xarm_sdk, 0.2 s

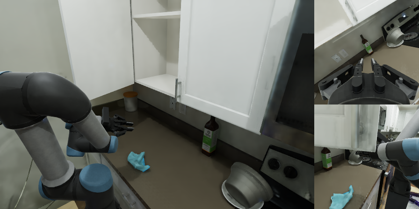R 265 158 344, 89 -32 -31, -44 -78 -44, 24. Camera -178 -551 828, 61 68 -40, 74 -67 0
arm.set_servo_cartesian([265.5, 158.5, 343.5, -125.3, -57.1, -79.0])
arm.set_gripper_position(241)

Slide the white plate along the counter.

arm.set_servo_cartesian([327.0, 99.4, 310.0, -117.4, -51.0, -95.0])
arm.set_gripper_position(242)
